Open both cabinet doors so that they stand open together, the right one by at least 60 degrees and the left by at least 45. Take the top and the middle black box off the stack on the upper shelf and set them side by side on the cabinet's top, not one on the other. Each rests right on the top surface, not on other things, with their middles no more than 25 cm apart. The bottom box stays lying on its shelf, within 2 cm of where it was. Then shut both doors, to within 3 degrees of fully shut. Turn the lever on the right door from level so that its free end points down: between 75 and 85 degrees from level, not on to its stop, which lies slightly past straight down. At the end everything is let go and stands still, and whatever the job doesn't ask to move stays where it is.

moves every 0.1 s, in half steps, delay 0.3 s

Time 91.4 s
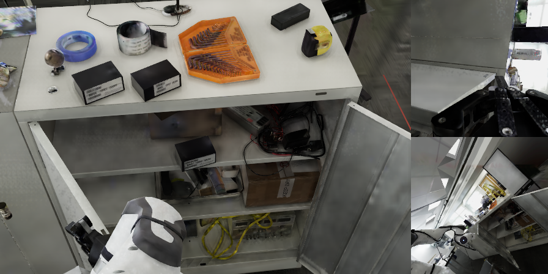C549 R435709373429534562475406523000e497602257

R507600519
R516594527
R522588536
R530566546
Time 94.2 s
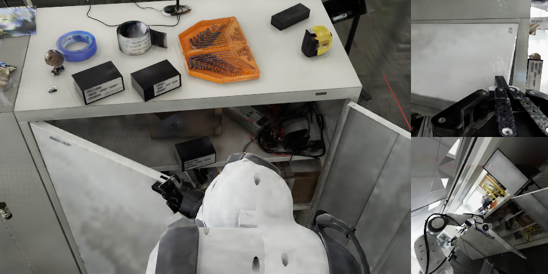C549 R473730415429532562476405521000e515616303

R540532593496502495500
R537532596496502495500
R540532607497502493500
R535532590497502493500
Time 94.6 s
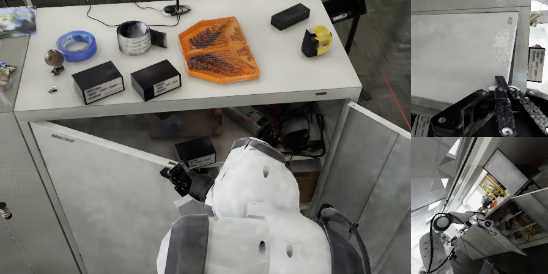C549 R477729426428531562477405521000e517620308

R531534595497502493500
R527536601495502492500
R525536600495502492500
R523536608495502492500
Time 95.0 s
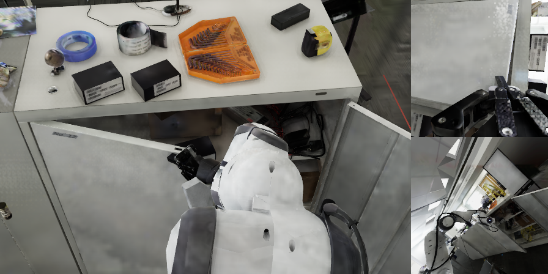C549 R481729437428531562477405521000e519625314

R523538611497502493500
R523538596497502493500
R520540590497504493500
R520540580497504493500
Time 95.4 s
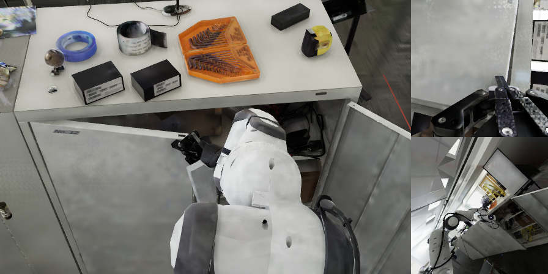C549 R482729448428531562477405521000e519631319

R519538573497504493500
R518536560497504493500
R520536554497504493500
R519536548495504492500
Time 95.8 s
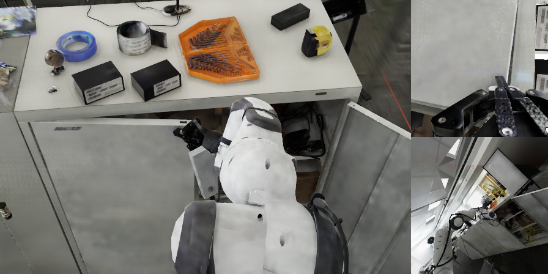C549 R483729458428531561477405521000e519638324

R519536544495504492500
R519536541495504492500
R517536540497504493500
R518536538497504493500
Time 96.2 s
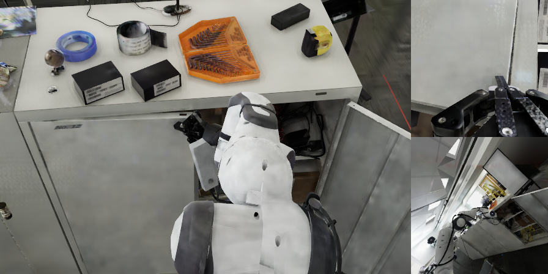C549 R483729463427531561477405521000e519642327

R517536535498504492500
R519536529498504492500
R520536525498504492500
R520534520497504493500
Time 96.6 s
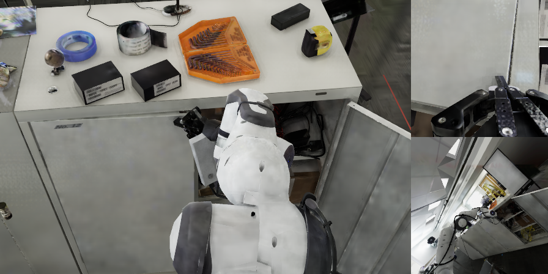C549 R482729466427531561477405521000e518645328

R521534516495504492500
R521534516495504492500
R519534515497504493500
R517530514499504494500
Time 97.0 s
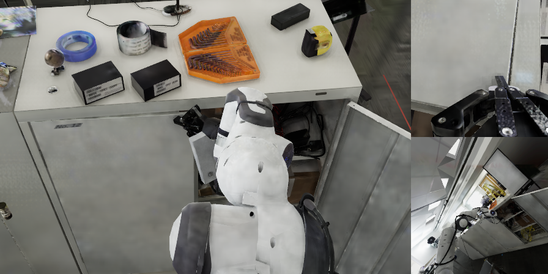C549 R482729468427531561477405521000e518647329

R511522512
R506512506
R502502504
R500496500
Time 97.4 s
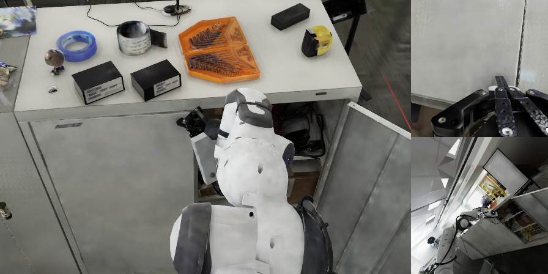C549 R484732469429533561475406522000e518648330

R498494499
R499494497
R499494497
R499494497
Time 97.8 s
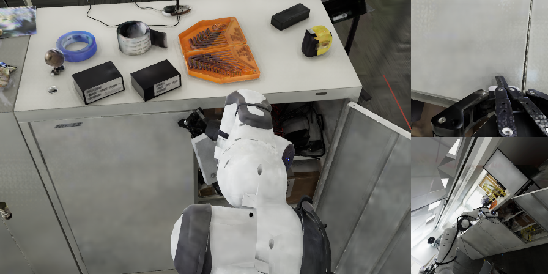C549 R485734470429534562474406523000e518650331

R499494497
R499494497
R499494497
R499494497
R499494497
R499496497
R499496497
R518484476500500500540
R537474455500500500540
R553464434500502500540
R549470432499500502540
R556476425499502502540
R560482422498504503540
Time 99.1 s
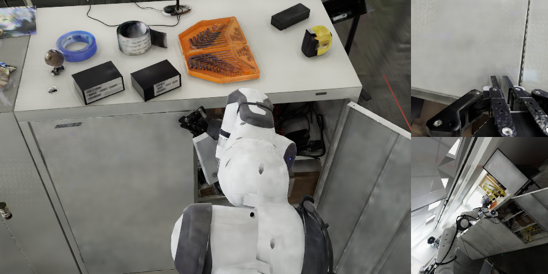C549 R487732469430535562474406523017e519648330

R568484418498506503540
R556486429498504503539
R560486434498506503529
R565486437498510503520
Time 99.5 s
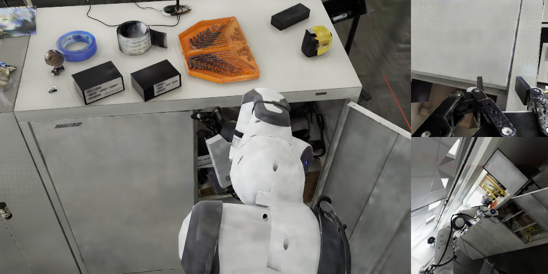C549 R495729464432536564473407525049e521641325

R574488438498512503511
R561492447498510503500
R564492449498512503500
R567492448496514502500
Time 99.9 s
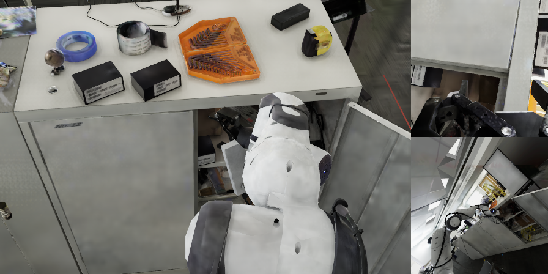C549 R507726456437539567474408529087e524634320

R576492447496516502500
R561494454496514502500
R567494453496514502500
R569494452494516501500
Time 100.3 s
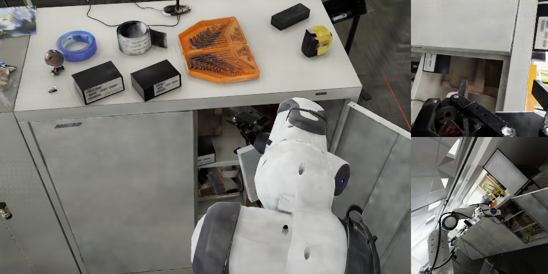C549 R517725452441540570475408532088e525630316

R579494452494518501500
R563496458493516503500
R566494457493518503500
R569496457493518503500
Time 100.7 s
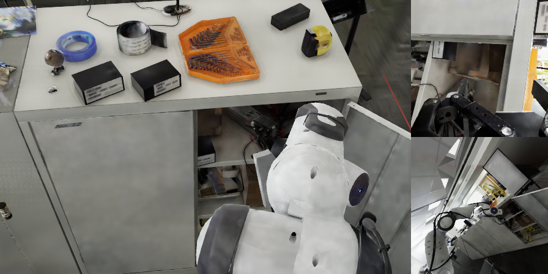C549 R530724446447542574477409535088e527626312

R578496453493520503500
R562496460493516503500
R565496459493516503500
R568496458493518503500
